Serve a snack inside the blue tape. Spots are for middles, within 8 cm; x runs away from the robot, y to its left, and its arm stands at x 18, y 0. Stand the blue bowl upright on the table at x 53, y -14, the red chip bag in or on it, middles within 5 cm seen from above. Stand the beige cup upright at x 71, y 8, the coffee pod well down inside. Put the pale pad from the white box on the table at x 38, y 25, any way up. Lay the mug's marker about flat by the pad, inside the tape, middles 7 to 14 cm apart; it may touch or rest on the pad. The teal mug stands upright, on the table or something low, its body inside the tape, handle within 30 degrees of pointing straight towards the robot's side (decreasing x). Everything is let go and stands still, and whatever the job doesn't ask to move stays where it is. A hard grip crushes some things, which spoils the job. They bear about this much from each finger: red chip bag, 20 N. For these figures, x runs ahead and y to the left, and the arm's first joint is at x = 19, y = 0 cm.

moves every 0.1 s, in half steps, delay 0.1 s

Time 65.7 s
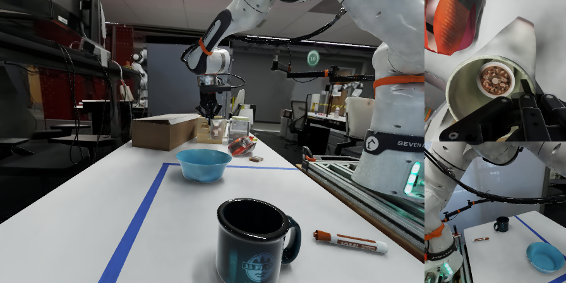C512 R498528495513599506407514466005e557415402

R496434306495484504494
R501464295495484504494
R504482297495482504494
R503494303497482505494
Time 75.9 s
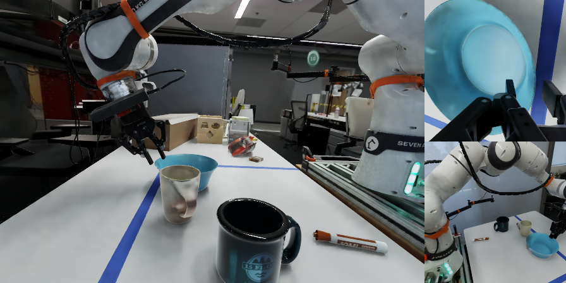C512 R464548390545589503411545494036e540434368

R504534500
R500524500
R498518499
R497516498
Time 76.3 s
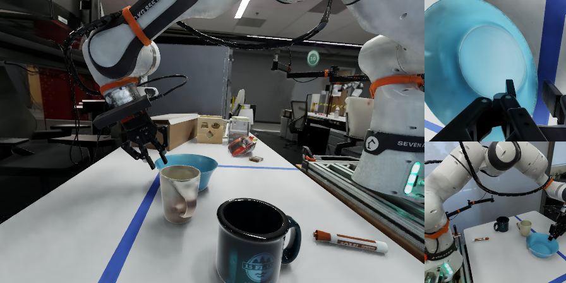C512 R465550390545589502411545494036e539435368

R497516498
R497516498
R498514499501500503464
R500510500502500501464
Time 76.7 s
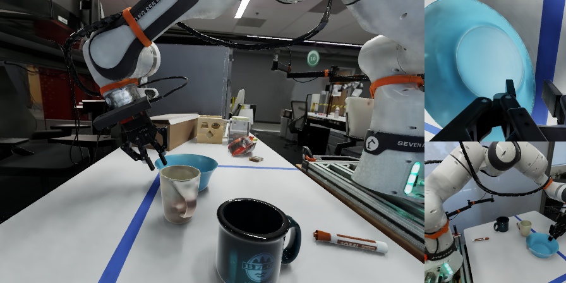C512 R465551390544590502410544495032e539435368

R499504502500500500468
R499502502500500500478
R498500503500500500489
R498500503500500500495
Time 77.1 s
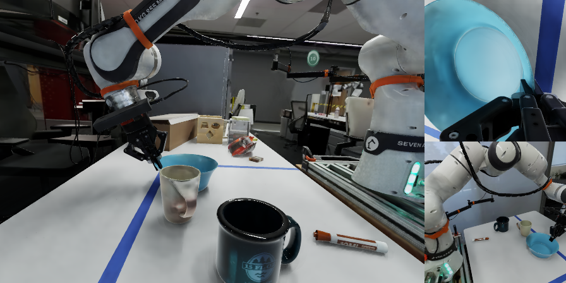C512 R465552390544590502410544495005e539435368

R498500503500500500495
R498500503500500500495
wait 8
R498478499
R498454499
R524428510500504500495
R553406521501508498495
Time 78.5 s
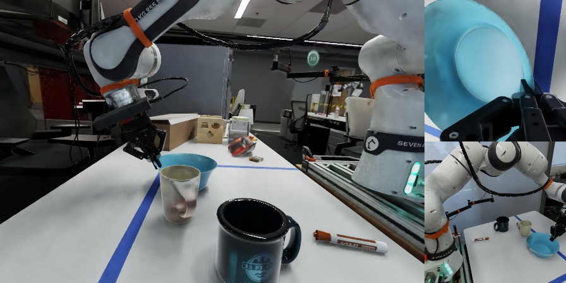C512 R464550390543590502410543495004e540433368

R605418543501516498496
R652436555500522496496
R685458562500526496496
R701474560501528498496
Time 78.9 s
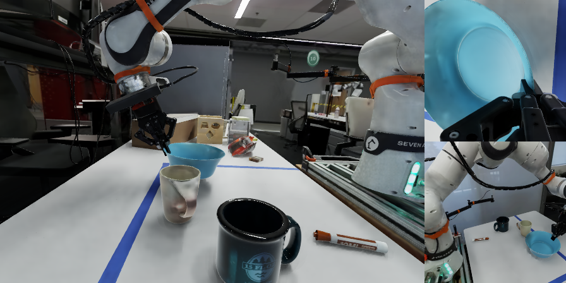C512 R475542399543590498410543504004e546422371

R696486552501528498496
R690492544501526498496
R649514525500518500496
R610534510500510500496
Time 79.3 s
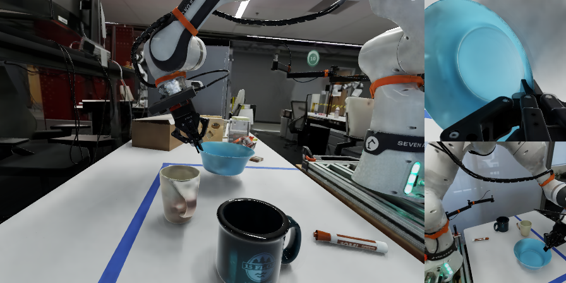C512 R498544410544590492412545516004e554411373

R569538496
R541534491
R524528489
R514524490
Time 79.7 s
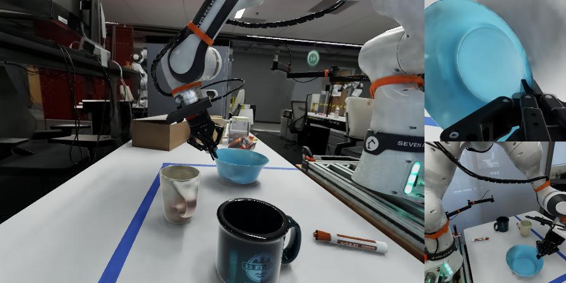C512 R506550410544589492412545518004e556409374

R510516492
R511510493
R510506495
R510506495
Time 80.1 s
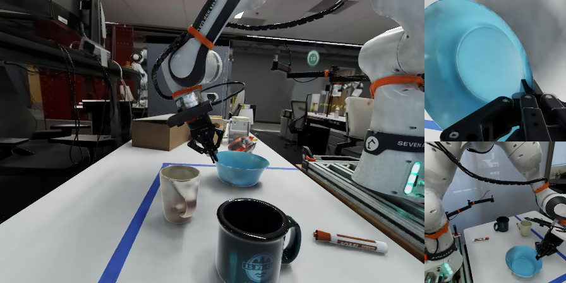C512 R506551410544589492412545518004e555410374

R510506495499502502536
R510506495499502502536
R510506495499502502533
R509500496499500502524
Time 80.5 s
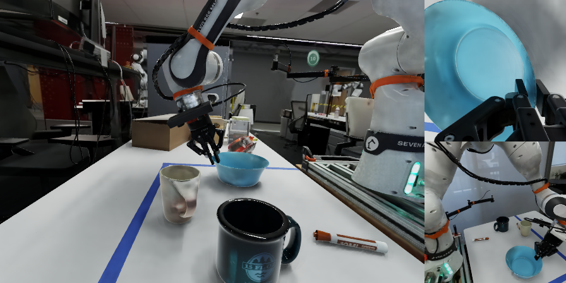C512 R507552409543590492412544519025e555410374

R504496498499498502514
R501494498499498502505
R499492497
R499492497
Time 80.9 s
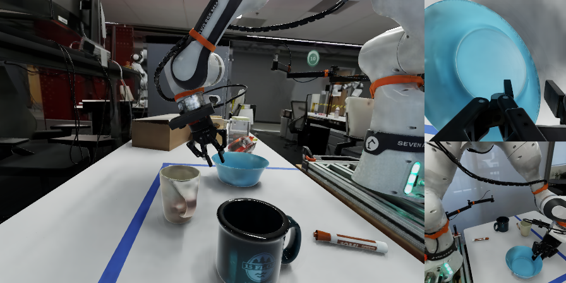C512 R507553409543590491412544519040e555410374

R500492500
R502492501
R502492501
R503494502
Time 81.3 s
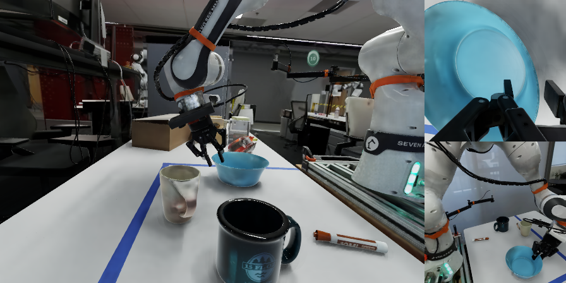C512 R507552409543590491412544518040e555410373

R503498499
hold
hold
hold
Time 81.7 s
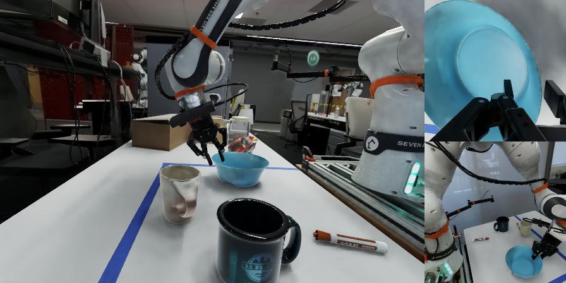C512 R507551409543590491412544518040e556409373

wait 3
R488478504
R478456505
R472418506496502500500
R472386506491504499500
R507390500476512501500
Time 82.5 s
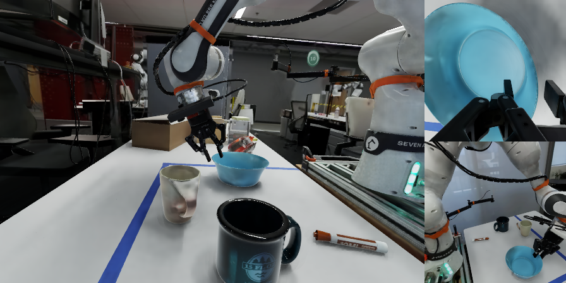C512 R504545409542590489412543518040e559406375

R544406494463518503500
R567432490453522511540
R579452491452524520540
R574464492454526528540
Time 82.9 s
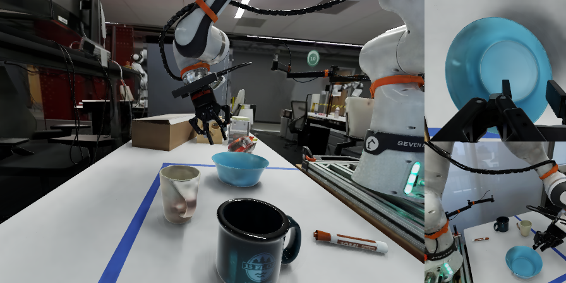C512 R510533409535588468411542519053e567400380

R566468489458526533536
R550470496465526541526
R538474503471526546517
R528478515481526549507
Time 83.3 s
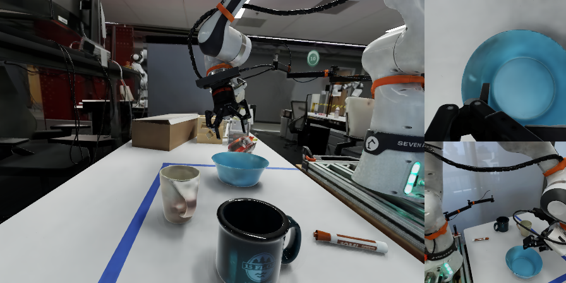C512 R518530408514584447407530523089e578394386

R523482524489528552500
R520486536496528552500
R519488545500528552500
R519490557508528552500
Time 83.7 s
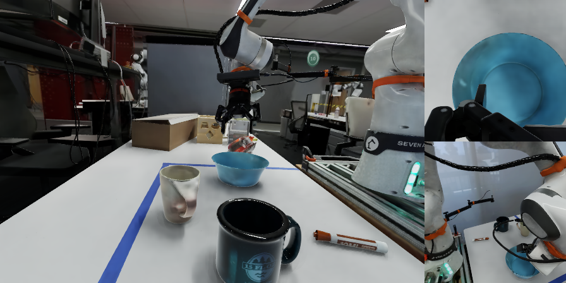C512 R521529412488581443406510534089e587390389

R518492566515528552500
R520494574521528549500
R523496580525528546500
R527498588531528541500
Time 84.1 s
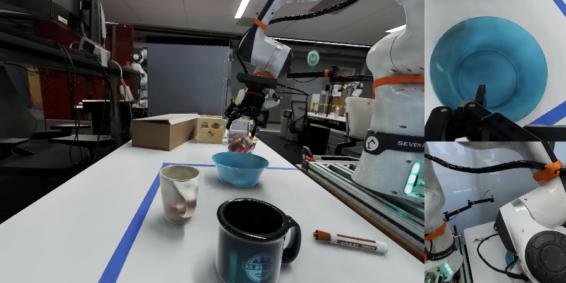C512 R523530423456577454415480548089e595388391

R531500597536528537500
R537502603541526533500
R541504608543526529500
R546506614546526524500
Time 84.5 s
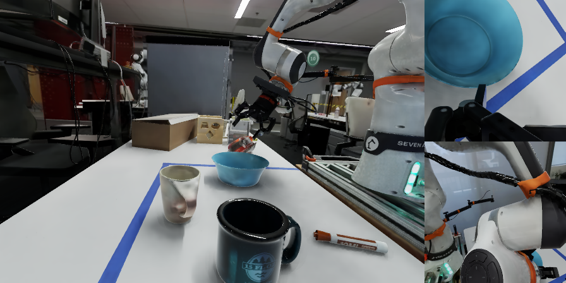C512 R528532437437574476428456553089e599387392

R553510618548528518500
R563516625549528512500
R573522628551526509500
R578528627552526500500
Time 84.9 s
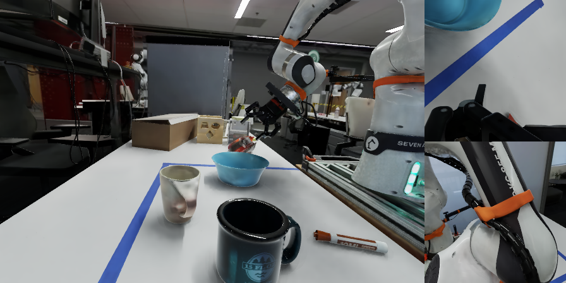C512 R537533452428569504442436551089e599388394

R581530627552526492500
R576530616549524490500
R573528610544522490500
R556522592536516492500
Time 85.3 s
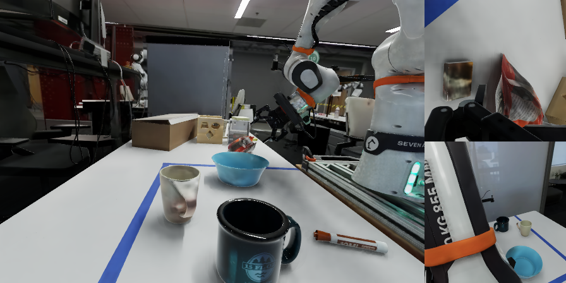C512 R549537467433567531447427542089e595389397

R543516579528512494500
R524510560519506496500
R511504547513502499500
R502500539510500499500
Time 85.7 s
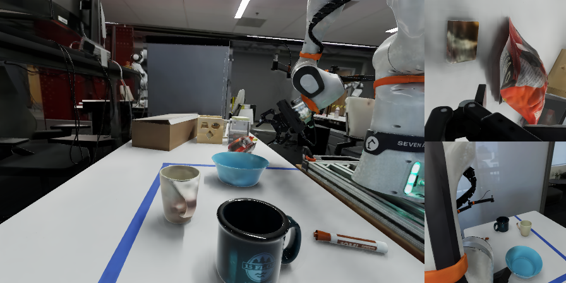C512 R554540472436566541447425539089e592391399

R498496537507500500500
R498496537507500500500
R498496537507498500500
R500498531
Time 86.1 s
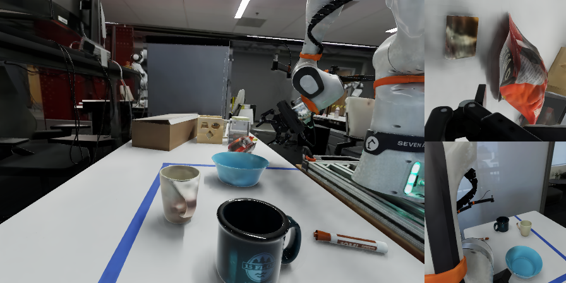C512 R554539474436565542447424537089e590391399

R500500519
R500502507
R497502498
R496502495
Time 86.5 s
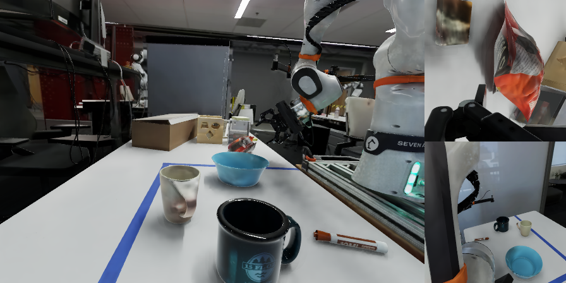C512 R555539477437564543446423535089e589392400

R497500493
R496500495
R498498496
hold
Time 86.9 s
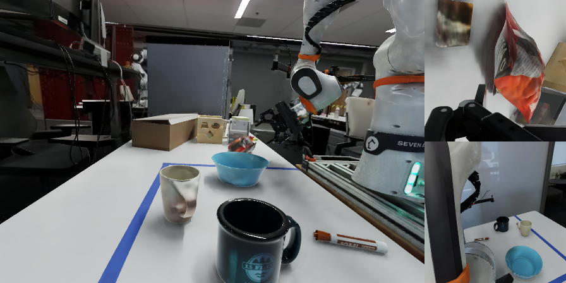C512 R554539477437564543446423535089e588392400

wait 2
R487510509
R475524517
R463538529
R457552534
R458558537
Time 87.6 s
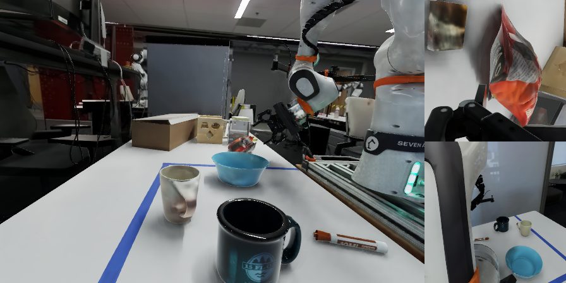C512 R550541479435563542446422533089e584395402

R459562536497504498500
R463558536497504498500
R466554535497506498500
R472546534498506499500
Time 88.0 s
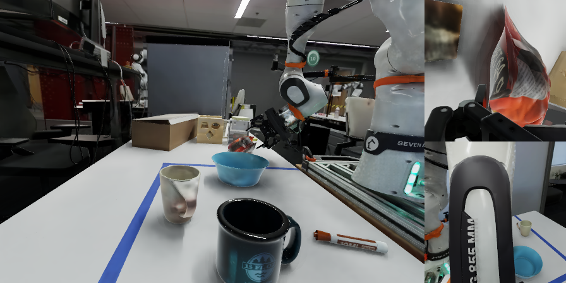C512 R544548482435564541445423533089e574401405

R474538531497506501500
R476534527499506502500
R479530527499506502500
R484522521499506502500
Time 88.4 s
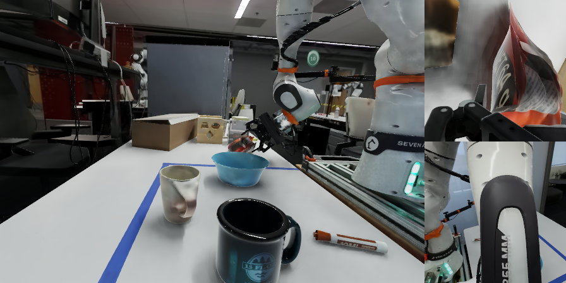C512 R540552485435564541445423533089e568406406

R490516515499506502500
R495510511499506502500
R496506510499508502500
R496504510499508502500
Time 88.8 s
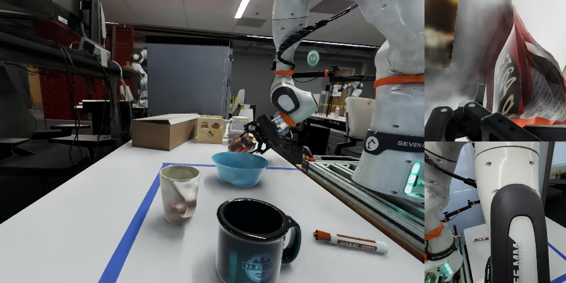C512 R540554486436565541445424533089e566408407

R496502510499506502500
R497504505
R498504503
hold
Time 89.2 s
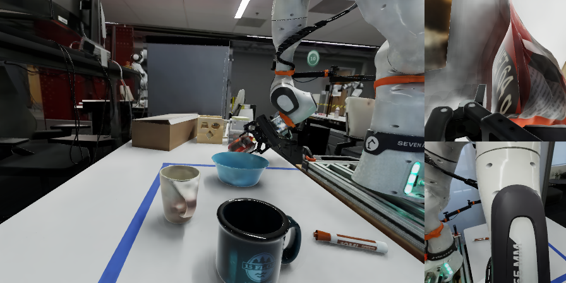C512 R539554487436564542446423535089e566408407

hold
hold
hold
hold
R499500497500500500484
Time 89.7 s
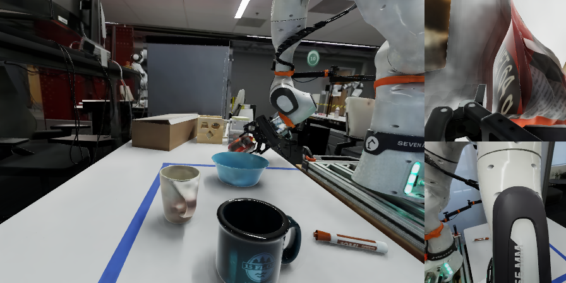C512 R539554487436564542446423535089e565409407

R499500497500500500484
R499500497500500500488
R502500497
R502502497
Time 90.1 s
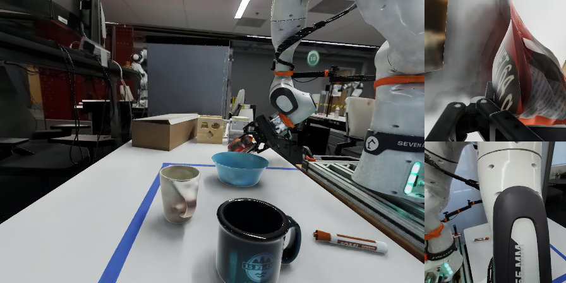C512 R539554488436564543447423535073e565409407

R502502497
R502500497
R502500497
R502502497
R504502498
R504500498
R504500498
R504500498
R504500498
R504500498
R504500498
R504500498
hold
R509492494
R515482491
R525470483
R531458477
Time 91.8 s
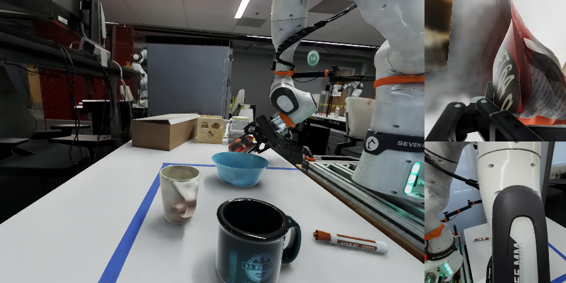C512 R541554487437565543446424536073e566408406

R534444472
R532430471
R517434480
R503442488504496505500
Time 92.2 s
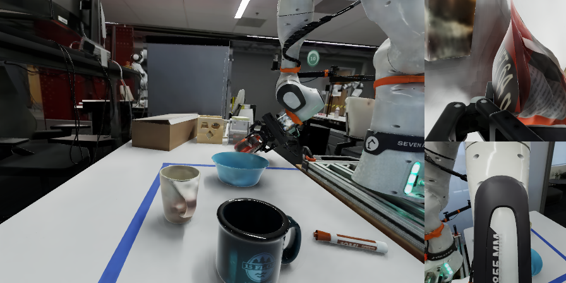C512 R547551483438567542445426538073e570404405

R493456496504496505500
R488466500505494503500
R489470503505494503500
R489474503505494503500
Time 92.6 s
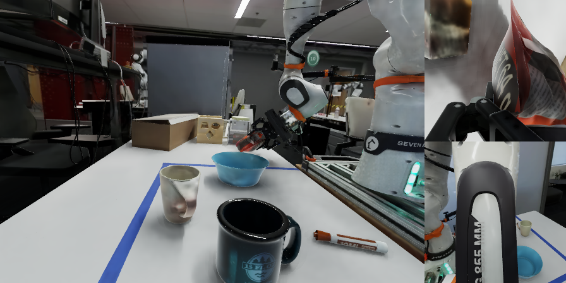C512 R547549482438566542446425538073e574401404

R492474505505496503500
R497480505
R501488503
R502494501
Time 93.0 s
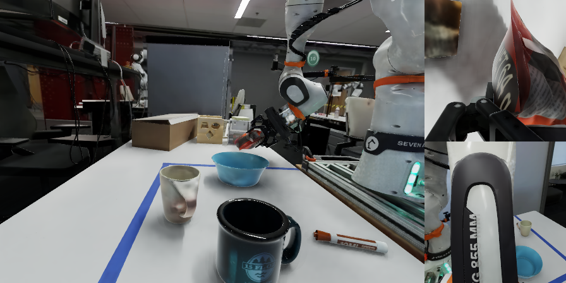C512 R546545482436565542446424536073e575400403

hold
R503504502
R503504502
R501504503
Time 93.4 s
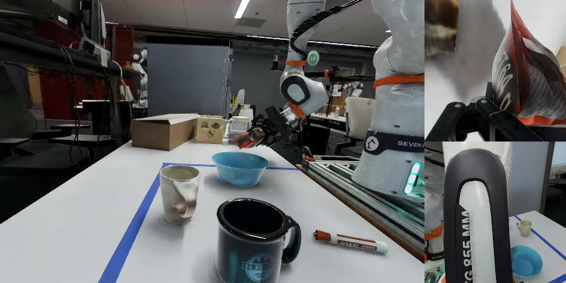C512 R547545482436564542446423535073e577399403

R499504502
R497504501
R497504501
R497504501
R497504501
R497482498
R496460495
R486440473500488500500
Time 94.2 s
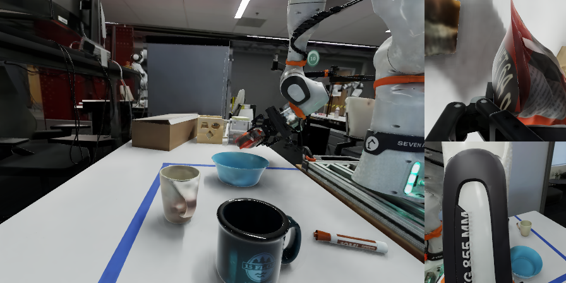C512 R547545482436565541446424535073e579398402

R474424451500476500500
R463422420501464503500
R458426398500456504500
R457436384500452504500
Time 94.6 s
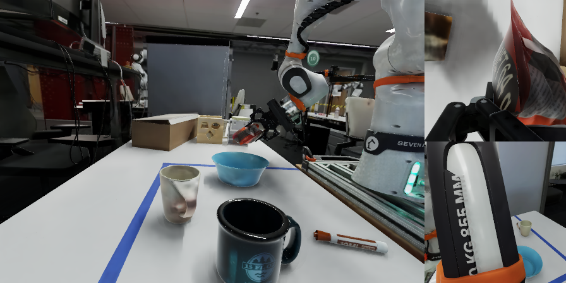C512 R542536475431566530439424525073e588392399

R461444378498450503500
R463452378499450502500
R465456379499450502500
R467462380496452502500
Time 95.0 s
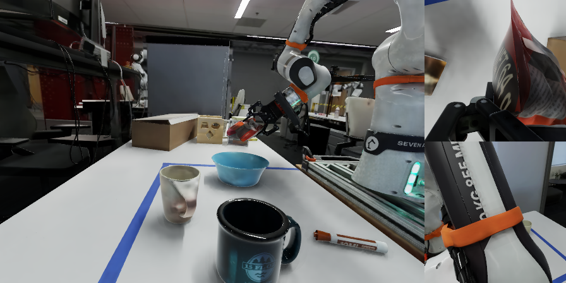C512 R536530458425565510435424506073e600388394

R467468380494452501500
R468474381494452501500
R468480381493452500500
R470484379493452500500
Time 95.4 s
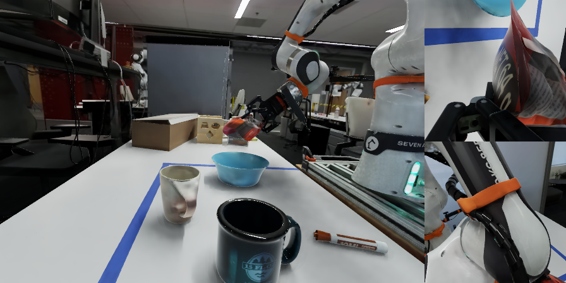C512 R532526443425565490436424487073e608386391

R472488379491452499500
R475494378491452499500
R477498379491452499500
R481502380491452499500
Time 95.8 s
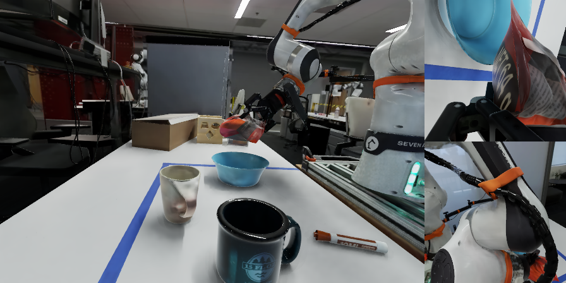C512 R528525426431565470442424469073e611385390

R484508383492452497500
R491518402492458490500
R493530420492466486500
R498552447493480470500
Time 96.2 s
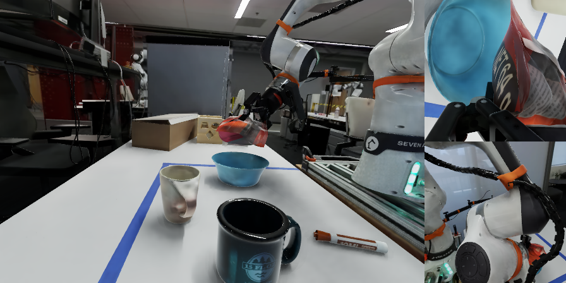C512 R526525412440566454451425457073e608386389

R500568467495492455500
R498572485498498442500
R495572497501502434500
R493560500502504433500
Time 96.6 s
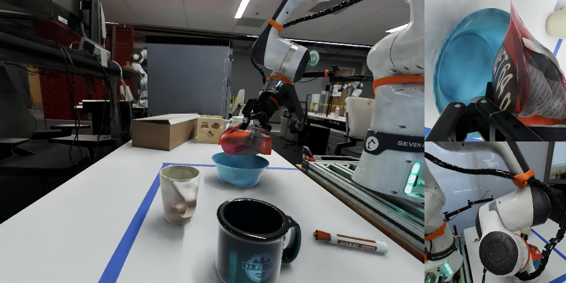C512 R528532407458576450439436454073e602386389

R492552505505506432500
R492548505505506439500
R492548505504506448500
R495550504503508457500
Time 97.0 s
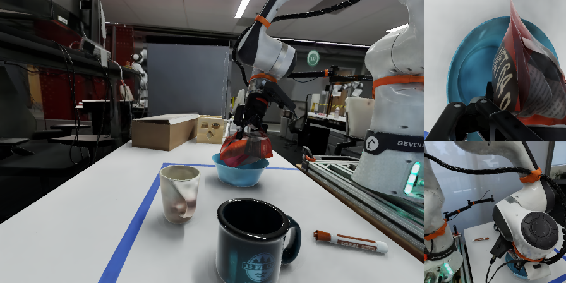C512 R527537407480586452424456452073e593388388

R498552503502508459500
R499542502500506469500
R497530498499506478500
R496520495498506485500
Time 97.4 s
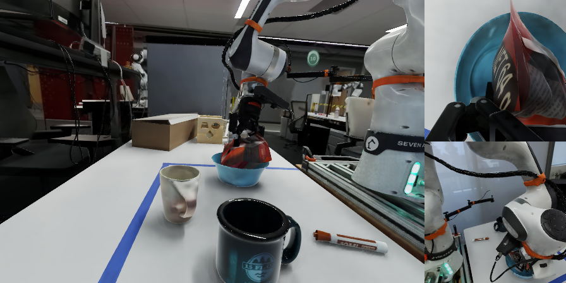C512 R527542408491589455419467452073e587390387

R497512493497506489500
R497508493497506489500
R495508492496506491500
R497508493498504492516
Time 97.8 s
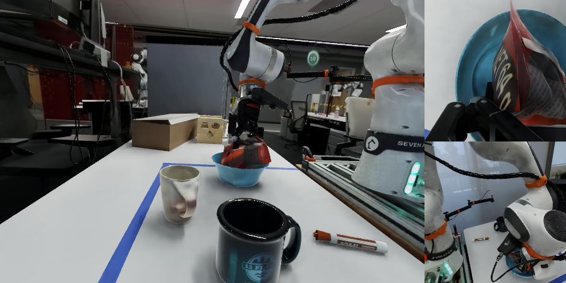C512 R527543408492589454417468453073e584391387

R498508496499502494516
R500506500500502496513
R502502504
R502500504
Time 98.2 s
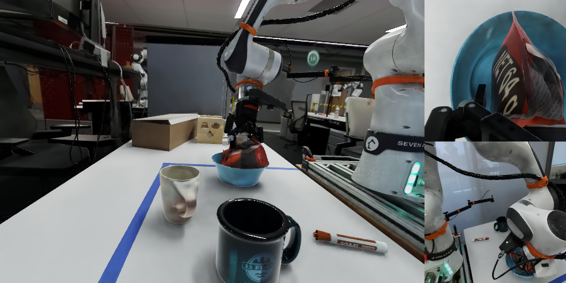C512 R527544407494589454416471454089e583391387

R503498502
hold
hold
hold
